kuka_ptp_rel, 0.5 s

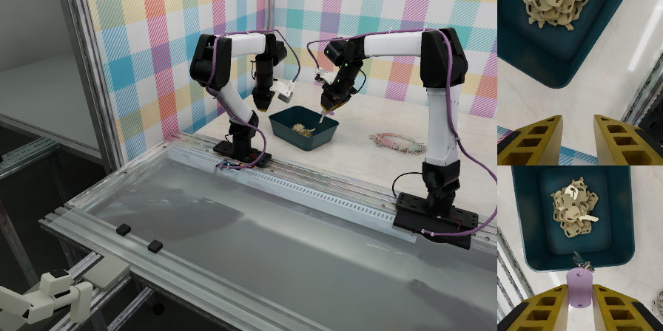R joints 63 106 92 -55 -1 -2, 198 81 152, 15 33 -93, 91 -42 0, 20. L joints -6 53 45 -72 -4 72, 156 302 125, 18 5 -98, -96 -20 -19, 27. Camera -907 -241 661, 72 42 -55, 50 -87 0

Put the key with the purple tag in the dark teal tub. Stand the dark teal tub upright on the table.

R: PTP_REL {A1 0.53, A2 12.96, A3 9.29, A4 2.18, A5 0.59, A6 0.49}
R: GRIP(0.0)
L: PTP_REL {A1 23.31, A2 3.57, A3 0.81, A4 4.03, A5 0.45, A6 0.08}
L: GRIP(27.8)
